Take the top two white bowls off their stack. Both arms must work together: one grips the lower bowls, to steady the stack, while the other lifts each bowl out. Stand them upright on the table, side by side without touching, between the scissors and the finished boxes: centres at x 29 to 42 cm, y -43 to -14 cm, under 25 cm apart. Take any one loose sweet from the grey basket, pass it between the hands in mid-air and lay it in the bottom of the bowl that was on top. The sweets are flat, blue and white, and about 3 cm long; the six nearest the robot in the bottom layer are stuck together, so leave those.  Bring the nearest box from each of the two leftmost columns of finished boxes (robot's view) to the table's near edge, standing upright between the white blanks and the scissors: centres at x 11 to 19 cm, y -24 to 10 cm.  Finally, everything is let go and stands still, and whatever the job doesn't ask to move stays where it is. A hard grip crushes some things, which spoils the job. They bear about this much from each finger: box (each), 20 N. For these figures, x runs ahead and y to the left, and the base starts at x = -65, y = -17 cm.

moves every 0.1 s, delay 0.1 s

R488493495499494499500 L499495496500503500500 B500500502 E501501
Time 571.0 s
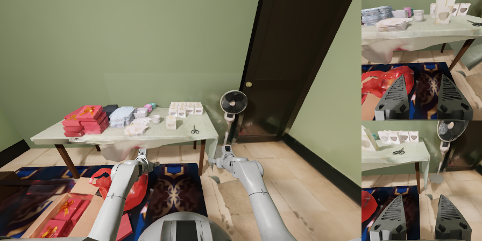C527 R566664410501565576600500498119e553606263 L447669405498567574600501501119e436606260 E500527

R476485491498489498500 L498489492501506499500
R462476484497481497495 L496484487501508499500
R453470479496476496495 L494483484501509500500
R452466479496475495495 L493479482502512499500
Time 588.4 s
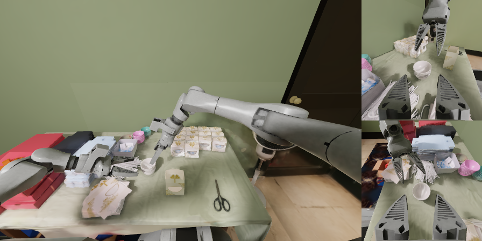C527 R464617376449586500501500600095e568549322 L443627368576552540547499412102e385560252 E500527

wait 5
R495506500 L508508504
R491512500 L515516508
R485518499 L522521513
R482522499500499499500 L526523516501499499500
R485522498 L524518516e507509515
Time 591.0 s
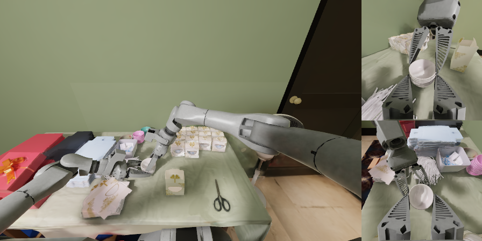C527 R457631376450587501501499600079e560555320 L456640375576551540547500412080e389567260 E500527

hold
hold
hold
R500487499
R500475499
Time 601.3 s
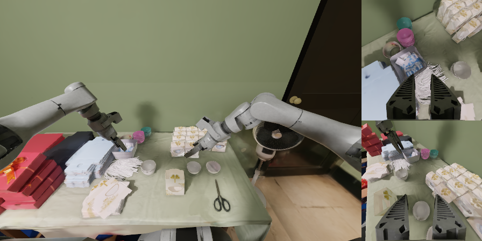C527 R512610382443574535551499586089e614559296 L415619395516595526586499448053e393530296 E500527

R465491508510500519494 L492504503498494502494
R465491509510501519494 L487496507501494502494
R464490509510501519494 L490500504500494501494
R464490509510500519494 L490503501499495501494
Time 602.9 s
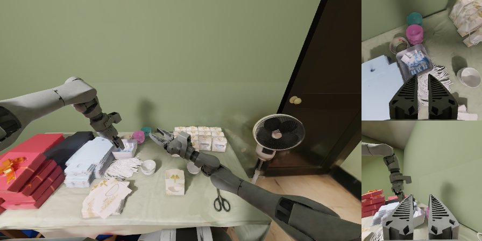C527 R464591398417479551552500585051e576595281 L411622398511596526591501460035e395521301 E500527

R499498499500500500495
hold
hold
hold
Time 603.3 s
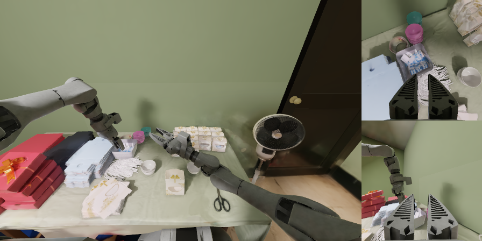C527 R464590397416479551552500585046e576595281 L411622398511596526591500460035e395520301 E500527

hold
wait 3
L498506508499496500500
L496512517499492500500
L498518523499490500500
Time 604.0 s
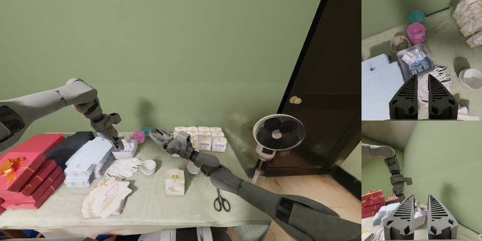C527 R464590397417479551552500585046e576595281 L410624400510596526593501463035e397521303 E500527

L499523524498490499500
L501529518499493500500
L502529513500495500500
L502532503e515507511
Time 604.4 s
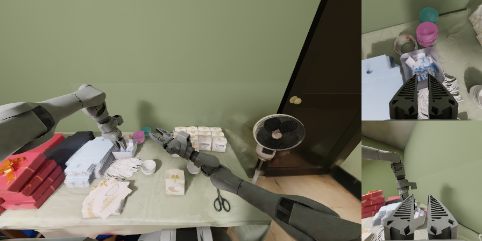C527 R464590397417479551552500585046e576595281 L408632409506596526597500475035e407524312 E500527

L502531499e510507507
L500516504
L502513501
L502508498
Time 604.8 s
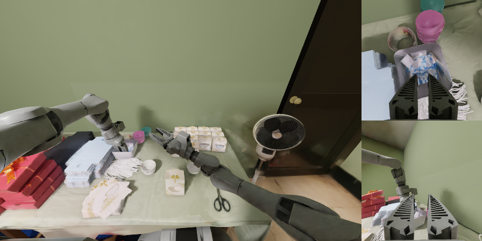C527 R464590397417479551552500585046e576595281 L409642410506596526597500477035e410527315 E500527

L501504498
L501502499
L502501499
L501501499
L501501499
L501501499
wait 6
L501500500500501500500
L502500500500502500500
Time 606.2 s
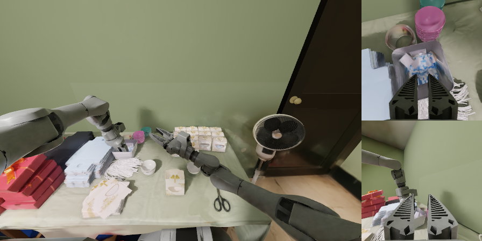C527 R464590397417479551552500585046e576595281 L409644409507596526597500477035e411527315 E500527

L500501500
L500502500
L500503500
L500504499
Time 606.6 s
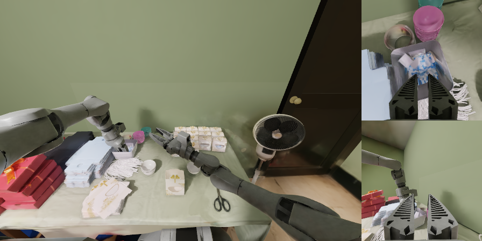C527 R464590397417479551552500585046e576595281 L409644409507596526597500475035e411527315 E500527

L500504498
L500504498e503496502
L499504498e504496503
L498502499
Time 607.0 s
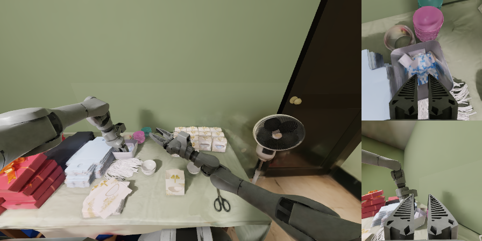C527 R464590398417479551552499585046e576595281 L409644410507596526597500475035e411527315 E500527

L499503498499500500495
L499503498499500500495
L499503498499499500495
L499503497499499500495
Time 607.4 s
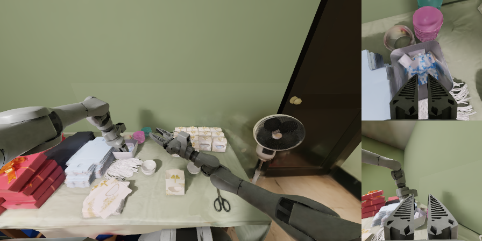C527 R464590398417479551552499585046e576595281 L409644410507596526597500475031e411526315 E500527

L498503497499500500495
L498504497499500500495
L499503497499500500495
L498503497499499500495
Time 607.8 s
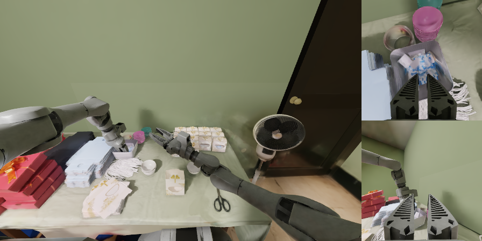C527 R464590398417479551552499585046e576595281 L410644410507596526597500474027e411526315 E500527

L498504497499499500508
L498503497
L498503497
L498503497
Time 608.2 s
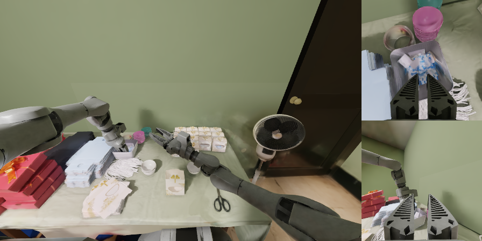C527 R464590398417479551552499585046e576595281 L410644410507596526597500474027e411526315 E500527

L498503497
L498503497
L498503497
L498503497
L498503497
L498503497
L498503497
L498503497
L498503497
L498503497
L499498498
L500492499
L500483499
L500476500
L499467498
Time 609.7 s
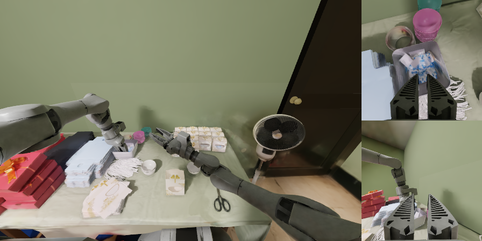C527 R464590398417479551552500585046e576595281 L409640409507597525597500475027e410524315 E500527

L499460496
L502457496500501500500
L505457497e494473494
L515459498500502498500
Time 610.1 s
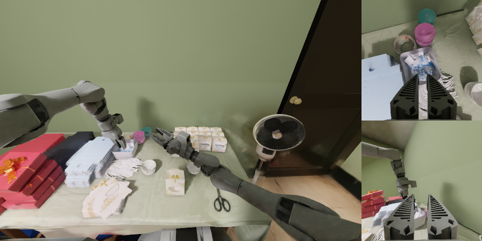C527 R464590398417479551552500585046e576595281 L410626406507597524597500474027e406517312 E500527

L521458502501503497500
L530467501499505496500
L535473500498506496500
L535473503499506497500
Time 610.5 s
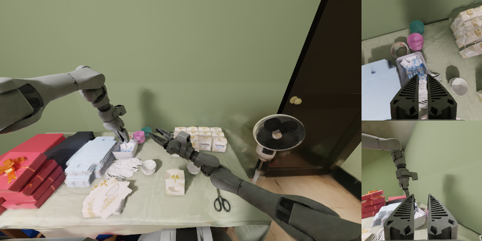C527 R464590398417479551552500585046e576595281 L420613405512597522595495469027e407509311 E500527

L537472504500506496500
L537472504500506496500
L537474502499505496500
L538473502499505495500
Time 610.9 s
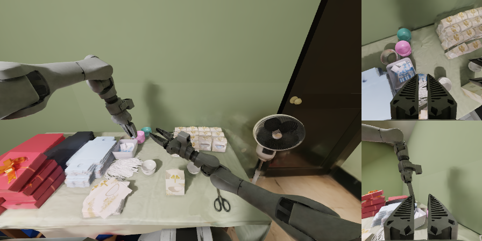C527 R464590398417479551552500585046e576595281 L434603405518596519591490461027e413502314 E500527

L538473503499506496500
L535475503499506497500e526480507
L536475503499506496500
L535472506501505496500
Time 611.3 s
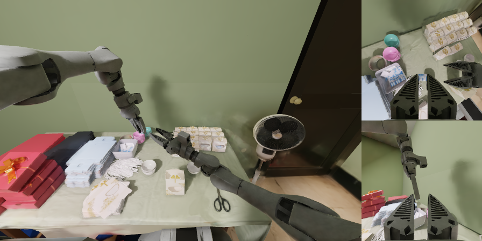C527 R464590398417479551552500585046e576595281 L449595404525596514587484454027e422495316 E500527

L529477505501505497500
L516488503500503498500e517491503
L504495504e511494502
L502494505
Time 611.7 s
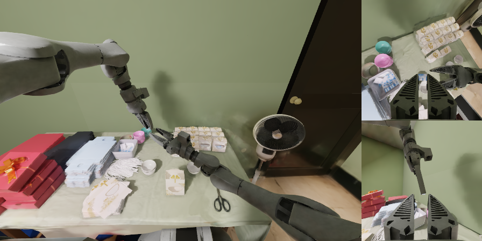C527 R464590398417479551552500585046e576595281 L458589404529595512584481449027e429491318 E500527

L501496503
L501498502
L501498502
hold
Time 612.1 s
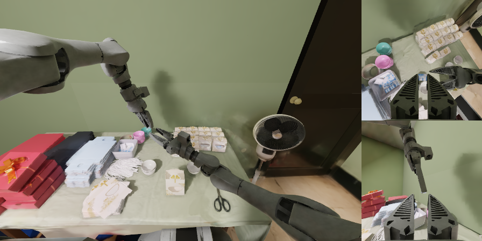C527 R464590398417479551552500585046e576595281 L458588405529595513584481449027e430490317 E500527

hold
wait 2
R494499508500500500495
R489497514500500500495
R485495515500499501495
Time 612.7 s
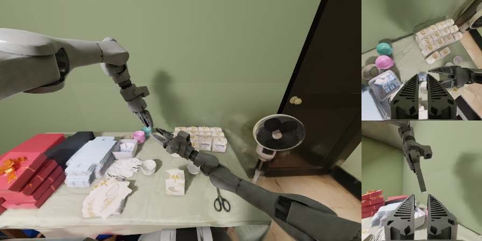C527 R463590400417479551553500585042e574594283 L458587405530595513584481449027e430490317 E500527

R484494514
R485493511
R487494507
R493496503500500500495
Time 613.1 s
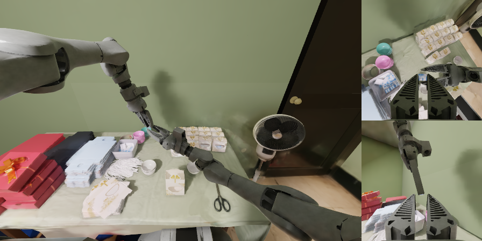C527 R458589405417479551552500585038e568592287 L458587405530595513584481449027e430490317 E500527

R497497500500500500495
R499500500500500500495
R499502500500500500495
R499502500500500500495
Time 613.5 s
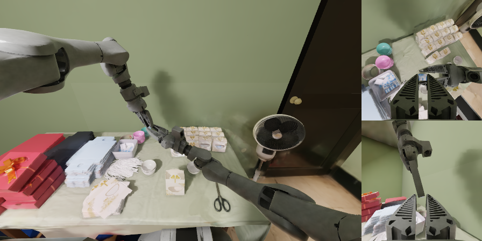C527 R457588406417479551552500585031e567592288 L458587405530595513584481449027e430490317 E500527

R499500499501499500495
R499500499501500500495
R499500500500500500495
R500500500500500500495
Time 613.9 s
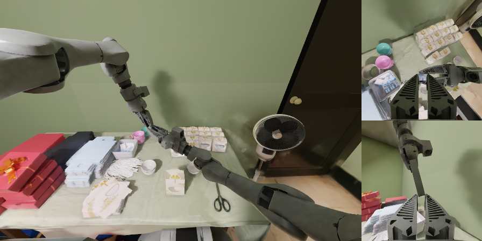C527 R456588406417479551552500585023e566592288 L458587405530595513584481449027e430490317 E500527

R501501501500500500495
R500501501500500500495
R500502501499500500495
R500502501499500500508
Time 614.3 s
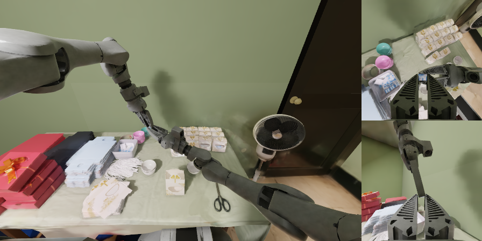C527 R456587406417478551552500585022e566592288 L458587405530595513584481449027e430490317 E500527

hold
hold
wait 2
L500501500500500500515
L500501500500500500515
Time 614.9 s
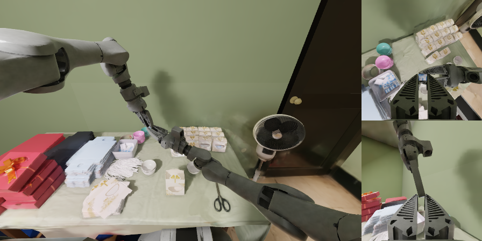C527 R456588406417479551552500585022e566592288 L458587405530595513584481449030e430490317 E500527

L500501500500500500509
hold
hold
hold
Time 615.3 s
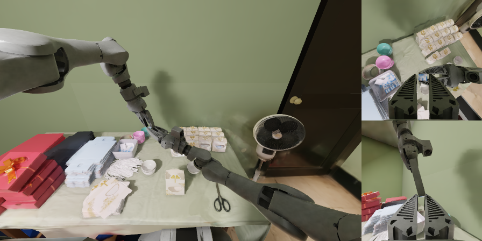C527 R456588406417479551552500585022e566592288 L458587405530595513584481449041e430490317 E500527

L497490501
L493478502
R511503494 L497473506502505501500
R522505488 L506474508505510501500
R534512485498501497500 L517490508507514501507
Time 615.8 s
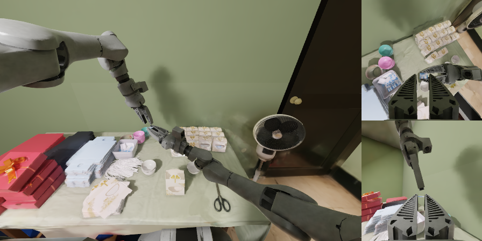C527 R458588404416478550552500586022e570592287 L458580405530595512581481445041e432487317 E500527

R541515484496502494500 L523507507508516502507e494495497
R546518484493502491500 L525515505507517502508e494499499
R547519485491503489500 L526513506508517501505
R549520486490503486500 L526516505507516501506
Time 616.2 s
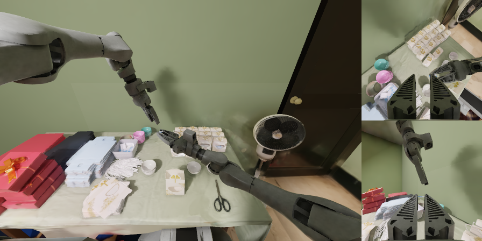C527 R474592397416489554554502584022e589592279 L468581407532594515567489427050e431486316 E500527

R551522485488503484500 L525519504507516501505
R558523484487504482500e554470481 L526519505507517501506
R563525482486504480500e550464482 L526519504507517501505
R565530478484504479500 L526519504507516502506
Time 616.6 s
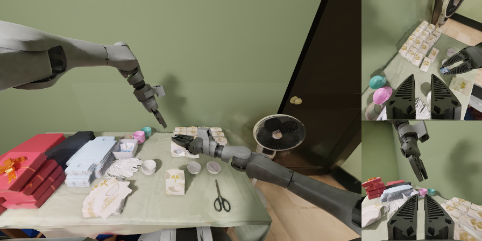C527 R495598392420516558559504581022e611581272 L478588409535592517549498413057e429488316 E500527

R567530479484504478500 L527519504507517502505
R569527481485505478500 L529525504507518501507
R570523483486505478500 L530531502507518501505
R570521484486504479500e514471502 L524544500505515501505
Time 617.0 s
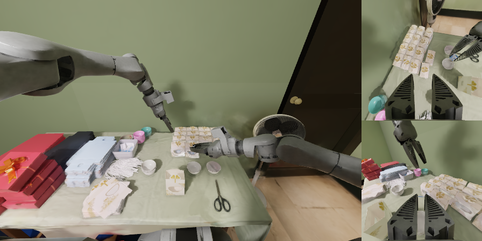C527 R521609383433550554565505576022e626565269 L490595411537591519527509404064e430493319 E500527

R569519486486504479500e506483507 L519553498504512501500
R559528482486504482500 L508549497502506501500
R553527486488504485500 L502540496
R533527493493503491500 L499523498e496517504
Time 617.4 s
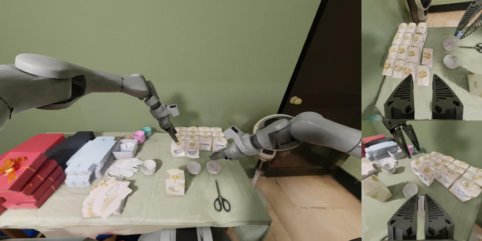C527 R546619377453576545570501572022e629557271 L496612410539590518514514402068e432501322 E500527

R514528498497501496500e494515499 L499511499e496510502
R503518500e494515498 L498506498
R499510496 L498504498
R500503500 L498503499
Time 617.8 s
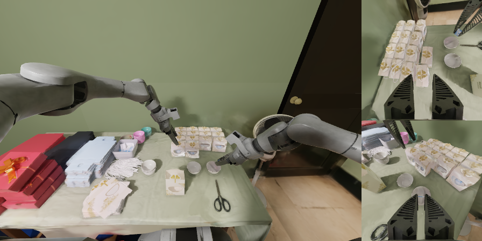C527 R552627375458580542571500570022e628559271 L496616410539590518514514402068e431505323 E500527

R502501502 L498503500
R502501501 L498503500
R502501501 L498502500
hold
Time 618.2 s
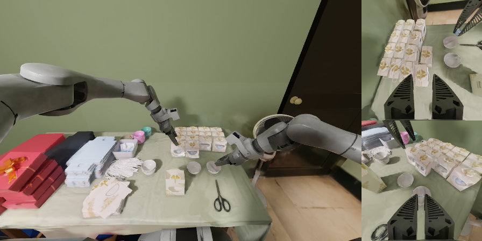C527 R552627375458580542571500570022e628560271 L496616410539590518513514402068e431505323 E500527

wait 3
R497509504 L501509501
R493518508 L502517502
R487524509 L503524504500498500500
R486522511 L503526504
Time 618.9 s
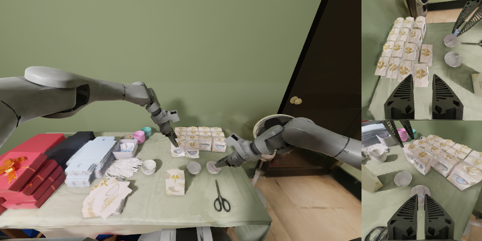C527 R552633377459581542571500570022e626563272 L496620410539590518514514402068e432507323 E500527

R488518509 L503522503
R490515507 L503518504
R493512504 L502514505
R494508503 L501512504
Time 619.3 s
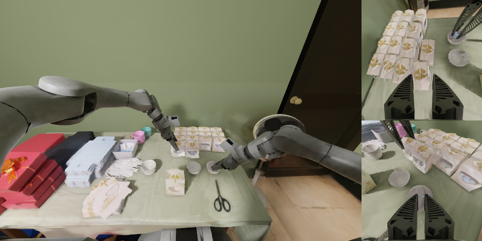C527 R549640380459581542571500570022e622568274 L497628411538591518515513402068e435512325 E500527

R496504501501500500514 L501507503500500500495
R497502500500500500507 L501503502500500500495
R497500500 L501501501500500500495
R497500501 L501501500500500500495
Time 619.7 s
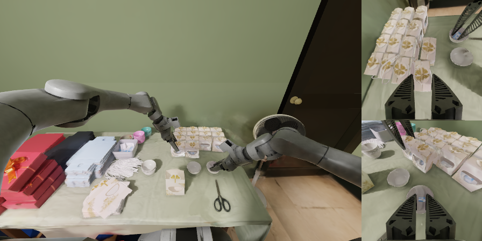C527 R549642380459581542571499570030e622569274 L497630412538591519515514402062e436514325 E500527

R497500500 L501501500500500500495
R498501500 L501501500500500500495
L501501500500500500495
L500501500
